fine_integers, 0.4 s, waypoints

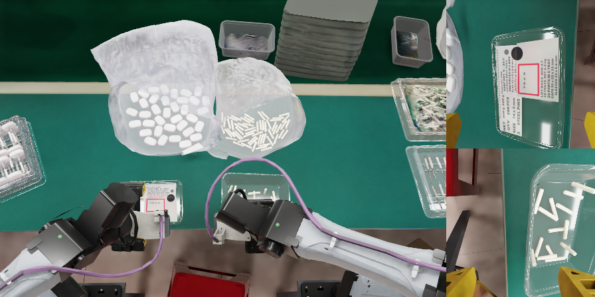R 159 -100 97, 27 2 -96, 96 1 27, 59. L 188 162 101, 44 -30 -84, -89 -1 -46, 91. Camera 8 4 869, 40 -4 -91, -1 -100 3
15861,-9970,9664,20662,21023,3037,5936,18764,16204,10059,-19873,21221,-8233,9147

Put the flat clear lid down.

14810,-10377,11821,20870,20631,2976,5955,18085,16399,10948,-19936,21447,-7709,9270
